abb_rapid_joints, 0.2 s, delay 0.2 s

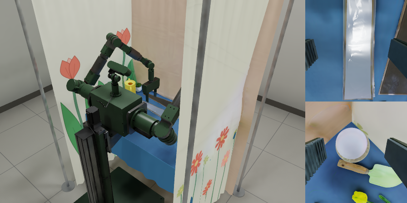R joints 35 91 -87 -72 148 39 70, 624 -449 147, 30 -30 -91, -71 -71 0, 69. L joints -53 103 76 -94 -2 -47 73, 481 140 113, 1 0 -100, 100 -2 1, 86. Camera -865 -1010 1289, 63 53 -56, 64 -76 0
T_ROB_R: MoveAbsJ [34.9,90.8,-87.3,-72.1,147.8,39.5,69.9], vmax, fine, tool0;
T_ROB_R: g_MoveTo 68.6;
T_ROB_L: MoveAbsJ [-53.4,102.9,76.0,-93.9,-1.7,-47.4,73.3], vmax, fine, tool0;
T_ROB_L: g_MoveTo 86.0;

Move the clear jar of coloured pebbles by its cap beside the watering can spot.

T_ROB_R: MoveAbsJ [31.6,89.5,-85.7,-70.2,143.8,39.1,72.3], vmax, fine, tool0;
T_ROB_R: g_MoveTo 66.2;
